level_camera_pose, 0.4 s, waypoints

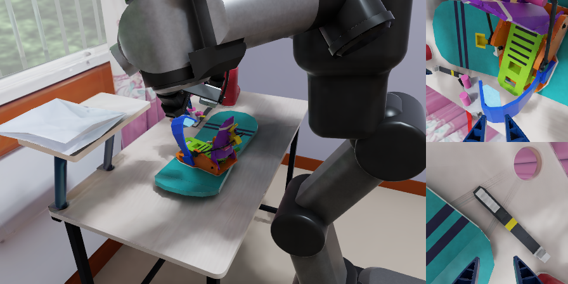R -18 471 1167, -20 94 29, -42 -35 84, 29. L -67 382 840, 25 76 61, -26 65 -71, 15. Camera 601, 0 50 87, 100 0 0
R496618542480594529458465584029 L483596460525576561474565429015

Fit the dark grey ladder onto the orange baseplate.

R497624559499586551414473544030 L483596460525576561474565429014
